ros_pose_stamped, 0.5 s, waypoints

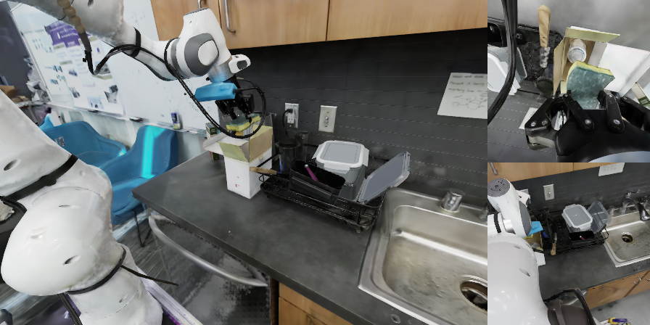R 556 46 278, 37 -7 -93, -8 99 -10, 55. Camera -64 -407 504, 71 53 -45, 57 -82 -7
pose: {position: {x: 0.5557, y: 0.0462, z: 0.2781}, orientation: {x: -0.047, y: 0.980, z: -0.044, w: 0.186}}
gripper: {position: 0.0553}

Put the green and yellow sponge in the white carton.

pose: {position: {x: 0.5680, y: 0.0490, z: 0.2010}, orientation: {x: -0.088, y: 0.983, z: -0.069, w: 0.142}}
gripper: {position: 0.0148}
